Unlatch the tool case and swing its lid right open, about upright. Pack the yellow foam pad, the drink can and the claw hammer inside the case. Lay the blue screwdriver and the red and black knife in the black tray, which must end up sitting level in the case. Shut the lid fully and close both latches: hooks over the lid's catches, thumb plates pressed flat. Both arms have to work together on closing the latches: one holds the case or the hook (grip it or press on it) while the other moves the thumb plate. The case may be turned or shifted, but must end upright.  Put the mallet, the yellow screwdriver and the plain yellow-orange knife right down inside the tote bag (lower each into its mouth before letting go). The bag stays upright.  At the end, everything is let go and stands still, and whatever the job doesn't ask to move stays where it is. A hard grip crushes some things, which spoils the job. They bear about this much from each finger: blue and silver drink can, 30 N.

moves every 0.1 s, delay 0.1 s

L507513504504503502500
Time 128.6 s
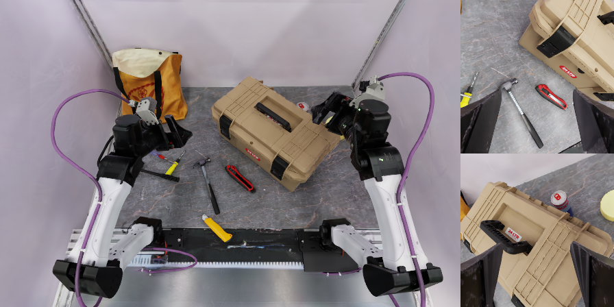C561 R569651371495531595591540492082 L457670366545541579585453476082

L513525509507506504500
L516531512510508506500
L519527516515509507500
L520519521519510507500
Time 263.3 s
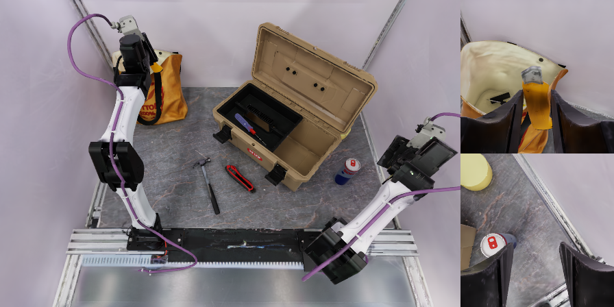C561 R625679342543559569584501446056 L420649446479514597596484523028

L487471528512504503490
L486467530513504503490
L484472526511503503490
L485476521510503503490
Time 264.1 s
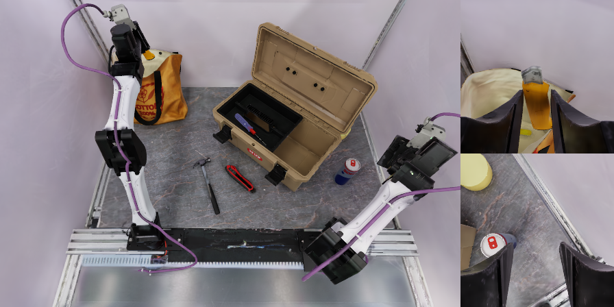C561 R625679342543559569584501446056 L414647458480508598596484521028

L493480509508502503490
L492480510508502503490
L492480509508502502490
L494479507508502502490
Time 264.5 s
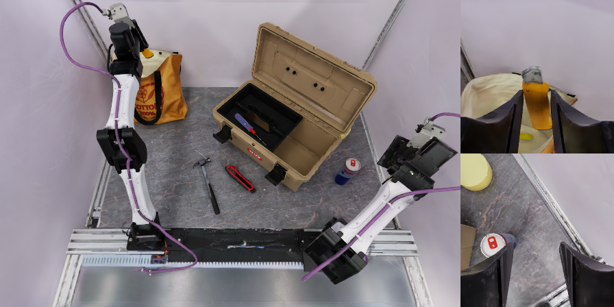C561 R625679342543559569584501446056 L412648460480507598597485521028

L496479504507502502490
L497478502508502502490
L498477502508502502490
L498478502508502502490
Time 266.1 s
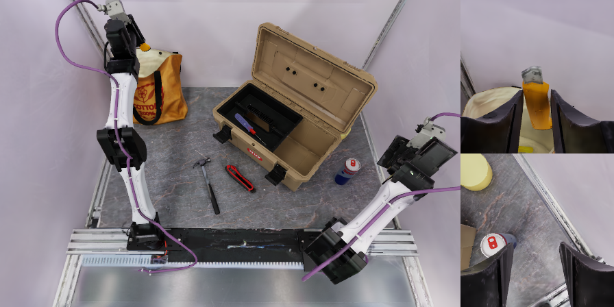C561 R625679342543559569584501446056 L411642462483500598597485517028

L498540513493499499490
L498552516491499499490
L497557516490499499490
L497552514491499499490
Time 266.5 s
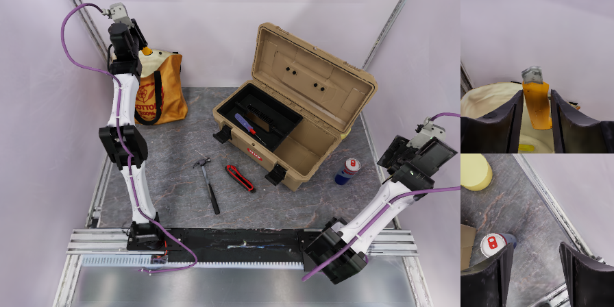C561 R625679342543559569584501446056 L410650465483505598597485518028

L498552512491499499490
L498549511491499499490
L498546509492499499490
L498542508493499499490
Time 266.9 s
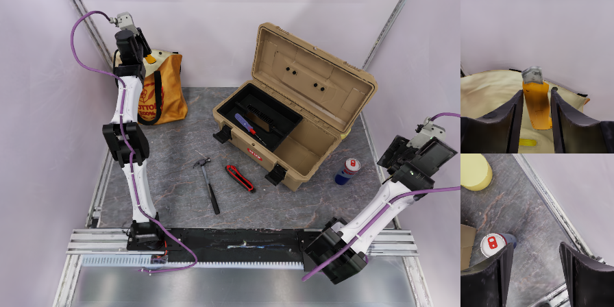C561 R625679342543559569584501446056 L410664469483513598597486519028

L498536506494499499490
L498530504495499499490
L498526503495499499490
L498525502495499499490
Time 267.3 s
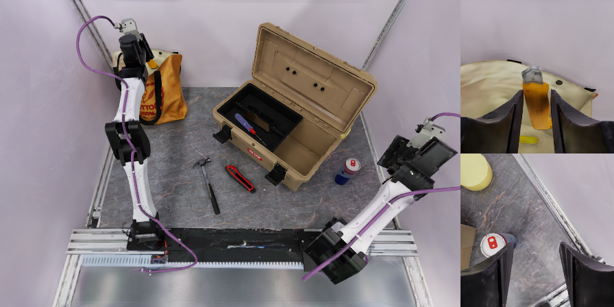C561 R625679342543559569584501446056 L410670471483516597597487519028

L498524502495499499490
L498523501496499499490
L498522501496499499490
L498521501496499499490
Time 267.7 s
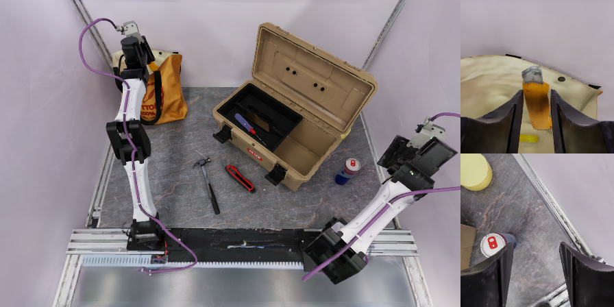C561 R625679342543559569584501446056 L410674472483518597597487520028

L498521501496499499490
L498520501496499499490
L499516500497499499490
L499513499
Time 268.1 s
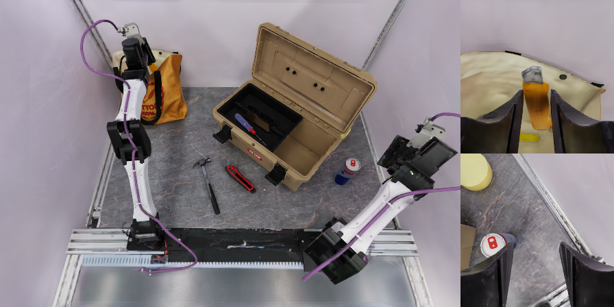C561 R625679342543559569584501446056 L410676472483519597597487520028

L499510499
L499511499
L499510498
L499508498
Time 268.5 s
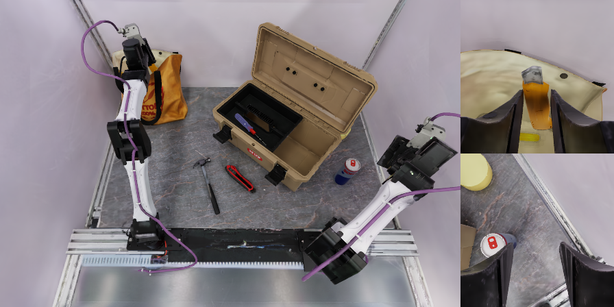C561 R625679342543559569584501446056 L410678472483520596597487520028

L499503499
L499495499
L499493499
L499494499
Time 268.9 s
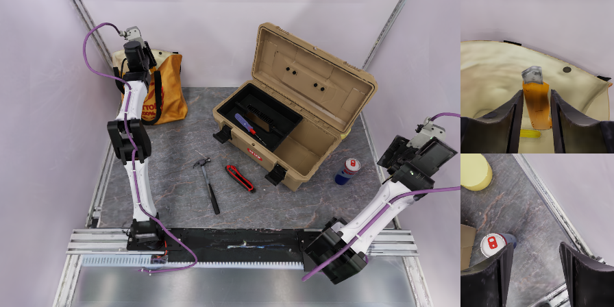C561 R625679342543559569584501446056 L410681472483522596597487520028

L499494500
L500494500
L500494500
L500494500
L500494500
L499494500
L500494500501500500524
L500494500501500500524
L500495500501500500520
L500498499
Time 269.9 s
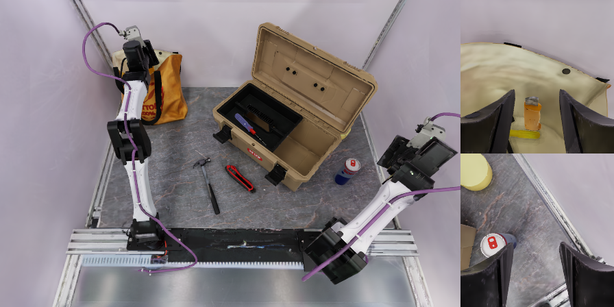C561 R625679342543559569584501446056 L410680472483521596597487520050

hold
L500502499
L500502499
R486499503501495499500 L502491490497502501500
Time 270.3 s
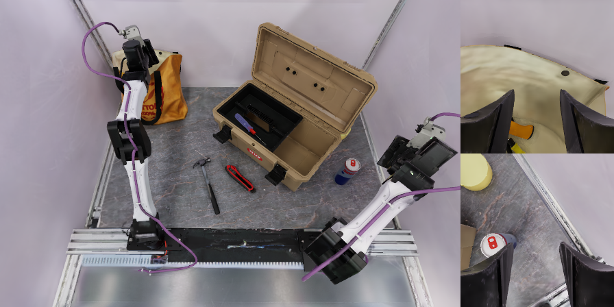C561 R625679342543559569584501446056 L410679472483521596597486520051

R471497507502490498500 L504480480495503503500
R464497509502488498500 L505475476494503503500
R457498509501486498500 L509467468491505505500
R457502507500487500500 L513468463488508507500
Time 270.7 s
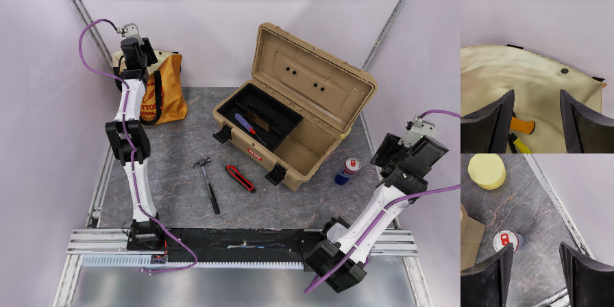C561 R618675345538554575590499455056 L410674469483522596597487520051

R454505506499487500500 L516474460484510508500
R469509502498493502500 L515485470486509506500
R469509501498494501500 L517491465486509506500
R469507501498494500500 L519497459485510506500
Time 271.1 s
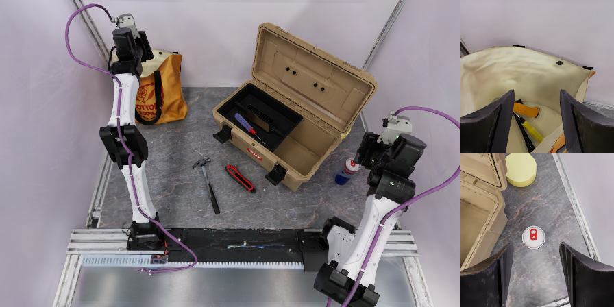C561 R603674348526551582596497471056 L411663460486529595598494517051

R460507503498490499500 L521500451484510506500
R470506501498493500500 L519500461487509505500
R475507499498496500500 L518503460488509504500
R476508499497497499500 L519510459488509504500
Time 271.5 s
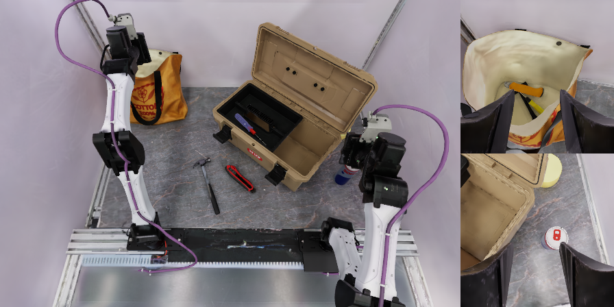C561 R592673350515550585599496485056 L413658449488535593599498513051

R466507501497494498500 L521520453485510504500
R474506500498496499500 L519517462488509503500
R477506500498498498505 L519511462491509503500
R476507501497498498505 L519514460492508502500
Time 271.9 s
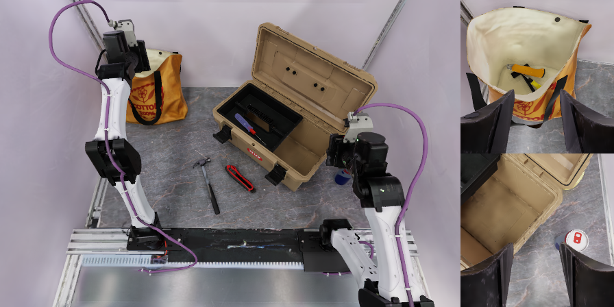C561 R580674351505550586600494497056 L415659437491543590600501510051

R465507502497494497500 L520521453490508502500
R474507502497496498500 L518516465492508502500
R478506503497498497500 L518514466494508501506
R477503503498499497500 L517518464494507501506
